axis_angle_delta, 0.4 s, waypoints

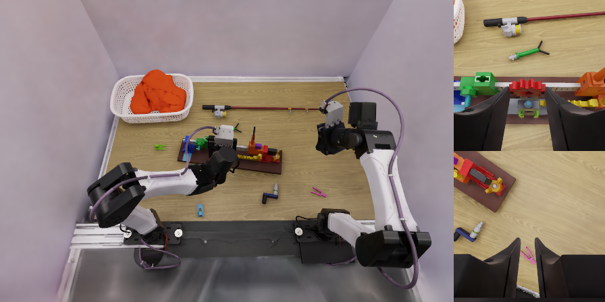R 248 -280 210, 58 27 -77, 43 -91 0, 18. L 295 48 146, 96 -14 -26, -14 -99 0, 45. Camera -183 49 938, 49 -1 -87, -1 -100 1

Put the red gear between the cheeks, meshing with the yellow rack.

right position: 0.0 0.0 0.0; rotation: -0.04 -0.91 -0.42 0.1
left position: 0.0 -0.1 -0.5; rotation: 0.19 0.59 -0.78 0.2; gripper: 0.0
